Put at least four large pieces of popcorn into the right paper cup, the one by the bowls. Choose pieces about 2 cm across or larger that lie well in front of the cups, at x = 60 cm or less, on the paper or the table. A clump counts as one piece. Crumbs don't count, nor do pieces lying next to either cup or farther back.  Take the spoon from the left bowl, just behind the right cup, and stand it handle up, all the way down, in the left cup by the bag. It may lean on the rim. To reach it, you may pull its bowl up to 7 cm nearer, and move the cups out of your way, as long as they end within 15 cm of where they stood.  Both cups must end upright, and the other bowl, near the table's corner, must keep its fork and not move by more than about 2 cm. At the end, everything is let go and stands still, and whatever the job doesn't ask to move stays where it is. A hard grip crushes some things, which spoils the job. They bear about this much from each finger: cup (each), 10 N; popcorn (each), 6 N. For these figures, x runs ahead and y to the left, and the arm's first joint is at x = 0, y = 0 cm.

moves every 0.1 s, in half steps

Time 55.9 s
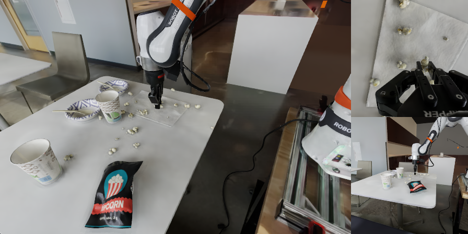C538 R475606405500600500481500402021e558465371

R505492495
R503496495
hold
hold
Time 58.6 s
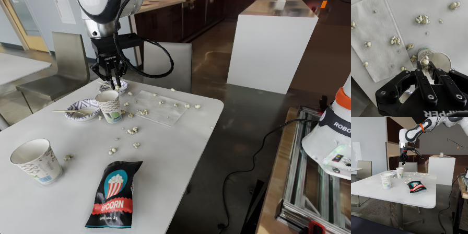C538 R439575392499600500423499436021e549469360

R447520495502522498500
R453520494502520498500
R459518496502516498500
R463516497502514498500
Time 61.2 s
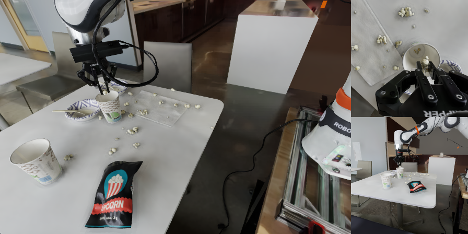C538 R429580390501600500415501447021e540481359

R502580500
R496576501
R492560503
R493534505501500506500
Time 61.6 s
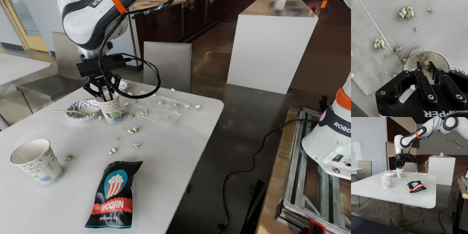C538 R430590390503600499415502447021e538485360

R491512505501500506500
R491502505501500506506
R491498505501500506506
R491498505501500506500
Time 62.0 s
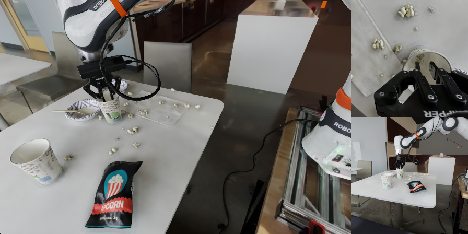C538 R430591390503600499415502447027e538486360

R492498503501500506500
R494500503
hold
hold
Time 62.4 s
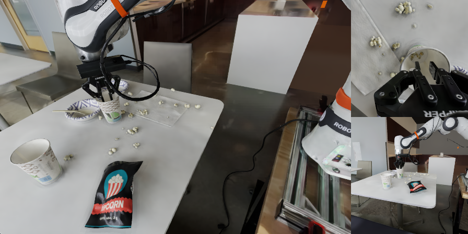C538 R428591391501600500415500447027e538486360

R504502497
R504500497
R504498497
R504452497500514500500
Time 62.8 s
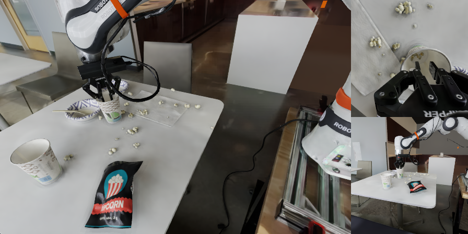C538 R429592391500600500415500447027e538486360

R504408497500530500500
R514396472500544500507
R529400448501550496507
R544440421501548494506
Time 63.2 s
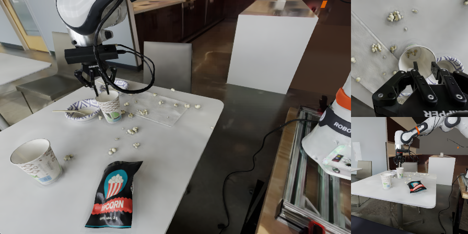C538 R427579387497600499406497465035e541479358

R554478408501544492500
R556502408503540492500
R551526418503540495500
R546540425504542497500
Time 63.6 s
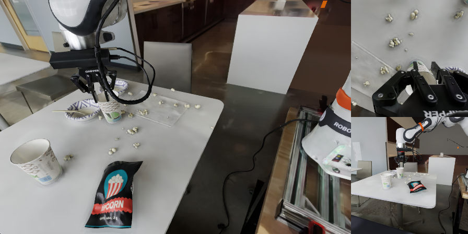C538 R433579373500600499401499484035e544472351

R540542436504540497500
R537552445504538497500
R529558450504538499500
R526560454502536500500
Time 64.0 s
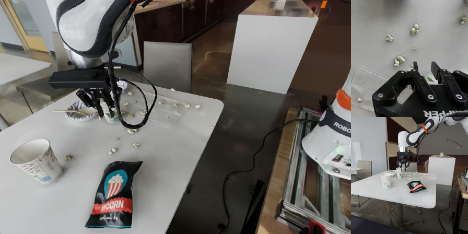C538 R438588363501600499400501503035e544470347

R518544467502526500500
R512538472502522500500
R505532477504520501500
R503532477504520501500
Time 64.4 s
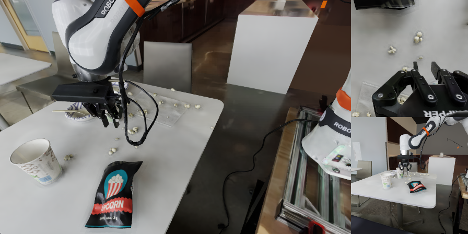C538 R441594359500600499401501514035e544470345

R501532480504518499500
R498528482502514500500
R494526485502512500500
R492524489502510502500
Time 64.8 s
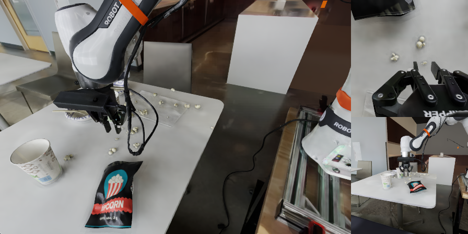C538 R443598356501600499402501520035e544470344

R492524489504510501500
R492524489504510499500
R492522487504510499500
R488518489502506500500
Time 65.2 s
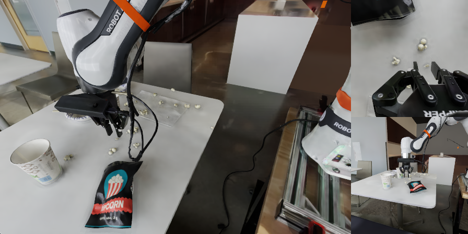C538 R444600355501600499403501524035e543471343

R487512494
R488510498
R486508500
R486506498
R486506498
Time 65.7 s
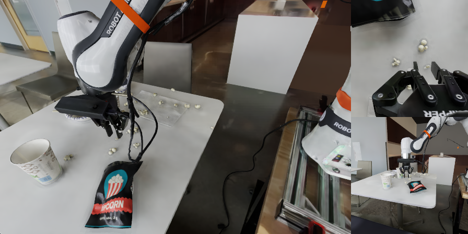C538 R444601354501600499403501525035e543471343

R488506498
R488506498
R488504500
R490502501
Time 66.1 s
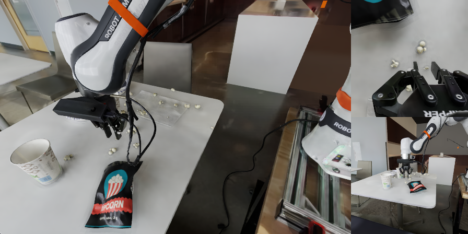C538 R442602354500600500403500526035e542472342

R494500503
hold
hold
R504498499
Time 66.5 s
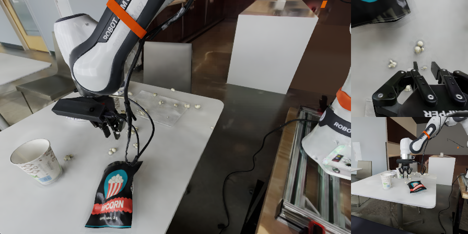C538 R442602354500600500403500526035e542473342

R506498499
R506498499
R506498499
R506498499
R506498499
R506498499
R503516477500492500500
R499532460500486500500
R497544448500480500500
R495538460500482500500
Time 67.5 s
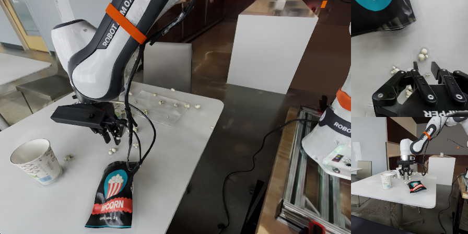C538 R442604350502600499403502523035e541474341

R491536479503486504500
R486532498503490506500
R485528506503492506500
R485526508503492506500
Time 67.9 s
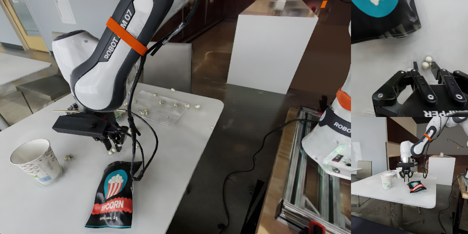C538 R443609347502600499402503521035e539476340

R483522506503492506500
R485520506503492504500
R487518506503492504500
R489518508503492504500
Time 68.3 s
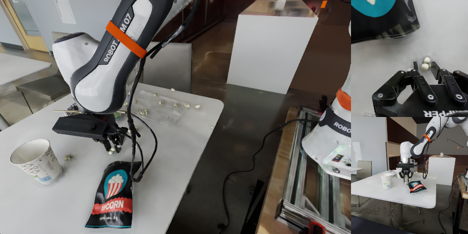C538 R443610347502600499402502521035e539477340

R489514508503492504487
R487510506503492506487
R485506506503492506490
R489504506503494504500
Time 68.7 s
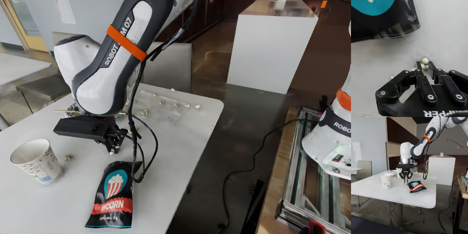C538 R442611347501600499402501519022e538478340

R493504505
R495504505
R499504504
R500504502
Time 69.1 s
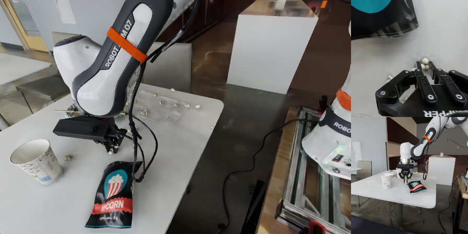C538 R441611347500600500402500517022e538478340

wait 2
R502482502
R502462502
R502462500
R506466497
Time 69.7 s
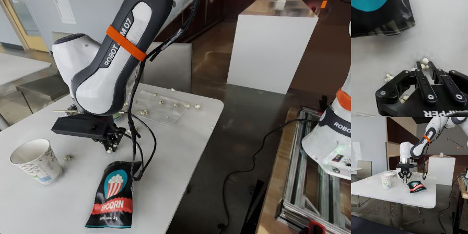C538 R440610348499600501402499517022e538478340

R510470497
R514474496
R516476496
R516476496
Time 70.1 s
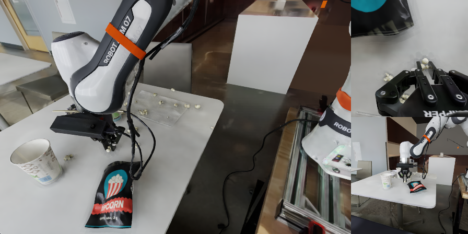C538 R439609348499600501402499517022e539477340

R516478496
R516484496
R514490496
R512498496
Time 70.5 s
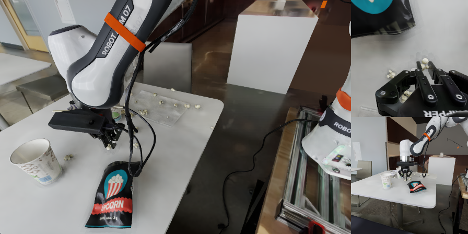C538 R440606348500600500402500517022e540476340

R508504497
R504504497
hold
R496502501
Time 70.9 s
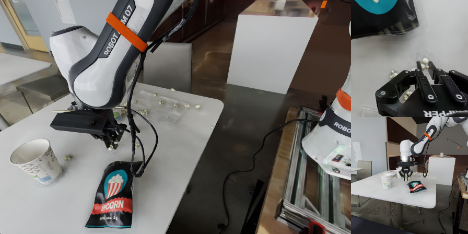C538 R442606347501600500402501517022e540475340

R494500501
R494500501
R494500501
R494500501
R494500501
R494500501
R494500501
R491460509500506502500
R489420520500510502500
R486390542500516500500
R488376558500520498500
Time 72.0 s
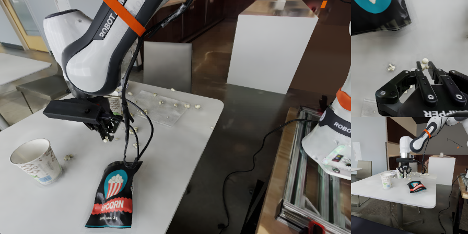C538 R439599350499600501402499520022e542472340

R488378572497522496500
R487388579497524496500
R485416579497522496500
R482440577495522497500
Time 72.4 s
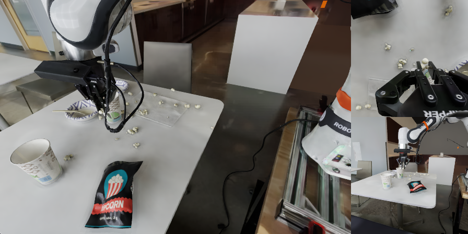C538 R437579364498600502404498529022e547467344

R481460565495520495500
R477484568495518495500
R471502569494518497500
R467518565494516497500
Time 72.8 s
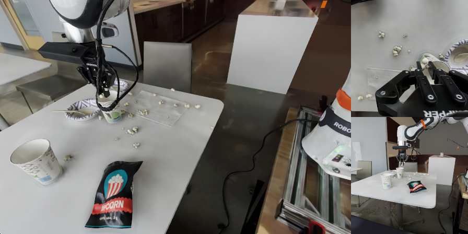C538 R435573377499600503407498537022e546468348

R472526546494514497500
R473528536494512497500
R474526528494510497500
R475522526494508497500
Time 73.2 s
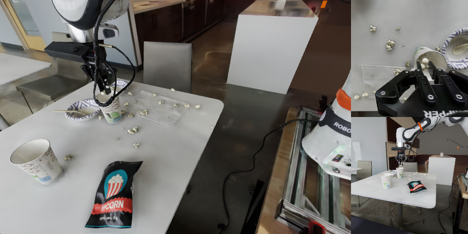C538 R433576384499600502409498541022e543472351

R477520523494508497500
R478518519494508497500
R480518515494506497500
R481518511495506497500
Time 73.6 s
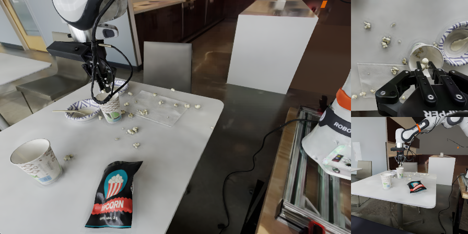C538 R431576388499600502410498543022e542475352

R483518510496506499500
R485518508494506499500
R487518508494506497500
R488516504494506497500
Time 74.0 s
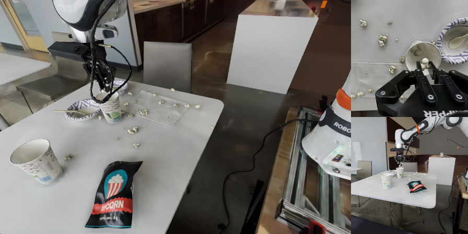C538 R430577391499600503410498544022e541477353

R490514497494504497500
R491512493494504499500
R493512491494504499500
R493512491494504499500
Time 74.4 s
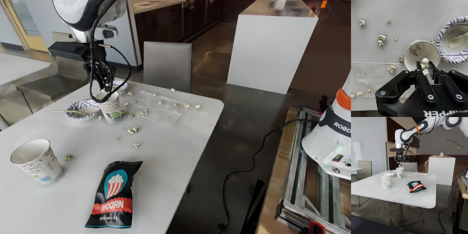C538 R430577392499600503410498544022e540478354

R493512491494504499500
R493510493
R495508497
R496504499
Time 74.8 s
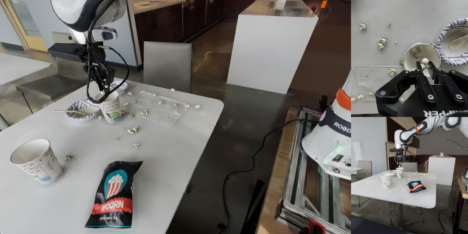C538 R429579391500600500411500546022e539480354

hold
hold
hold
hold
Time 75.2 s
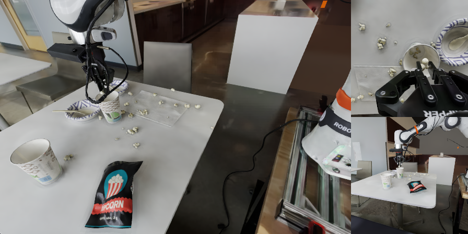C538 R428579391500600500411500546022e539481354

hold
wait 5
R504530497
R504560497
R504582497
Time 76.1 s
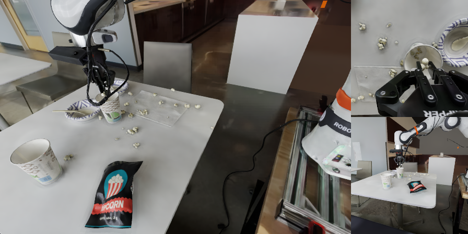C538 R429582390501600499411501546022e538482354

R500578500
R494562501
R492534501
R492512501
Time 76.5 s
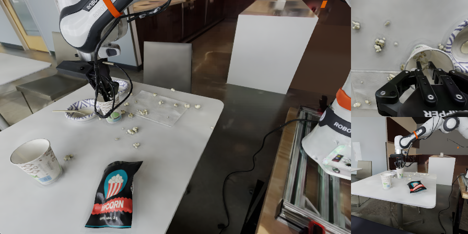C538 R430591390503600500411503546022e536485354

R490502499501498506506
R490500499501498506506
R492500499
R492500499
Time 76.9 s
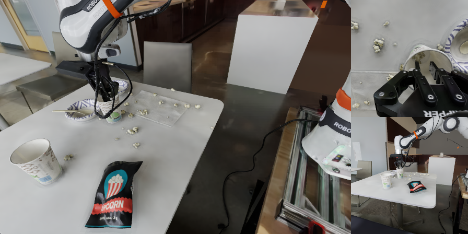C538 R429591391501600500411501546028e536486354

R496500499
hold
hold
R504500497
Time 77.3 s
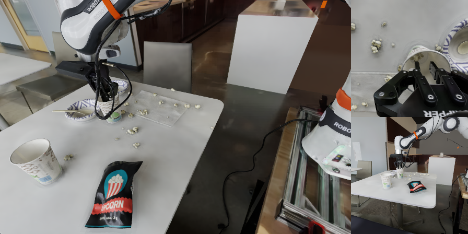C538 R429592391500600500411500546028e536486354

R504498497
R504496499
R502452500500504498500
R502408500500510498500
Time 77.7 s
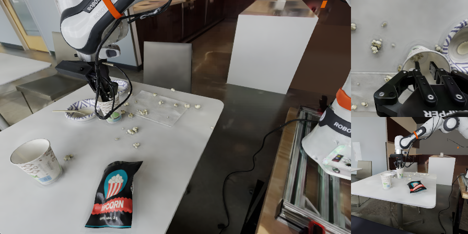C538 R428590390499600500411499545028e537484354

R527386490500518498512
R554380481499524496512
R583422471499524496510
R606464463499522494500
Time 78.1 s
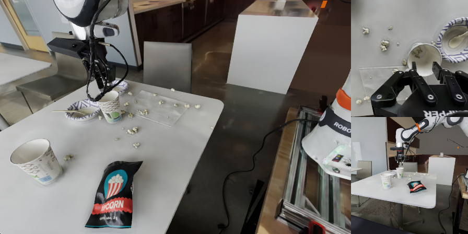C538 R432575388498600500414499551040e543474352

R612498461499522494500
R606528465501522496500
R599544468502522498500
R589550472502520498500
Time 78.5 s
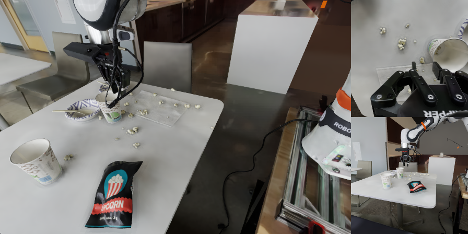C538 R445577383500600499418501557040e550464349

R573560476502520500500
R560564480502520500500
R548564485504518501500
R531546492504516501500
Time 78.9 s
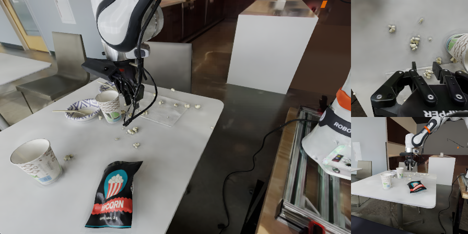C538 R456589379501600499422501562040e552461348

R518540496502514502500
R506532499502514502500
R498530502502512502500
R492530503502512500500
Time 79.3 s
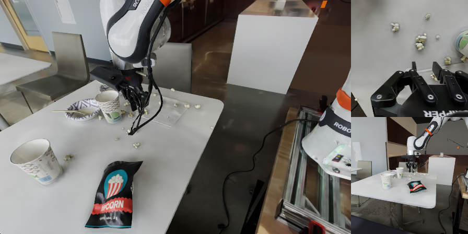C538 R460594378500600499424501565040e552461347

R488530504504510499500
R484530504504510499500
R484530504504510499500
R485530506504510501500
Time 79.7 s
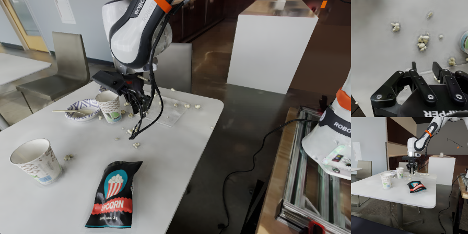C538 R461598378501600499425501567040e551462347

R483530506502510502500
R483526506502508502500
R483520506502508500500
R483514506504506499500
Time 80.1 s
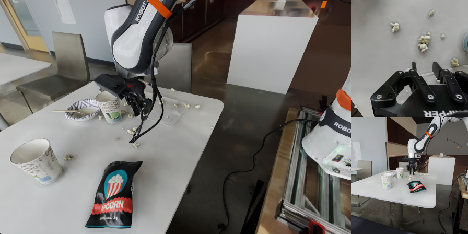C538 R461600378501600499426501567040e550463347

R481510507504506499500
R481508507504506499500
R481508507504506499500
R481508509504506499500
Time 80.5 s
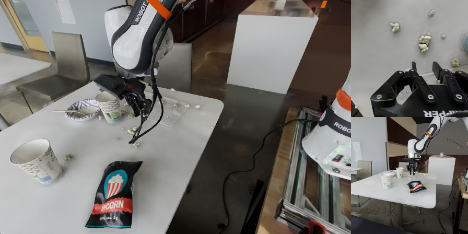C538 R461601378501600499427501568040e550464347

R479508509
R481506509
R487506506
R493502505
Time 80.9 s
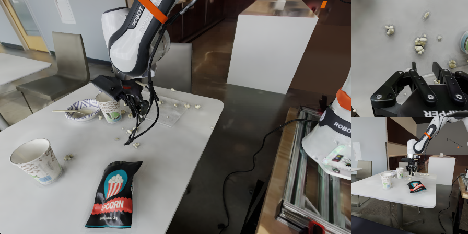C538 R459602378500600500428500570040e548465347

hold
R502498502
R506496501
R506496499
R506496499
R506496499
R506496499
R506496499
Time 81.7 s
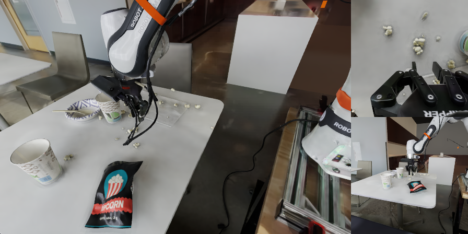C538 R458602379500600500428500570040e548466347

R506496499
R504496499
R504496499
R502496500
R490508483498498502500
R479520466498496502500
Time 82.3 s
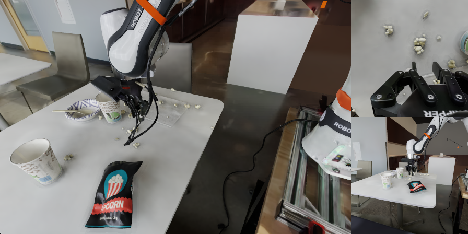C538 R458602378501600500428500569040e547466346

R467532452
R458540445500494502500
R460540459
R469544478
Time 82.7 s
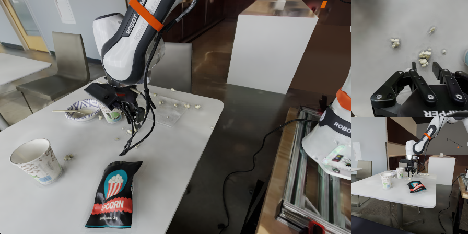C538 R455604371501600500426501567040e546468345

R477546493
R482544502
R482540504
R480534505
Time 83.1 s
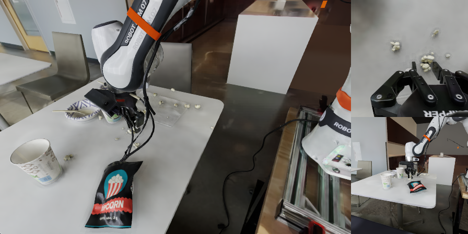C538 R455608370502600500425502567040e544470344

R480530505
R480524503
R480520503
R480518503501500506484
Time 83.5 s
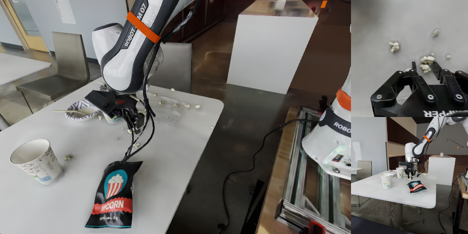C538 R455609370503600500425502567039e543471344

R482518502499500506484
R482518502499500504487
R486518502
R488514502
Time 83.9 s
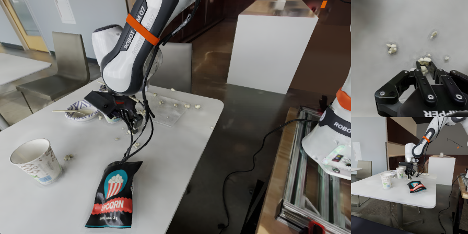C538 R454610370501600500425501567024e543472345

R492512501
R496508499
hold
hold
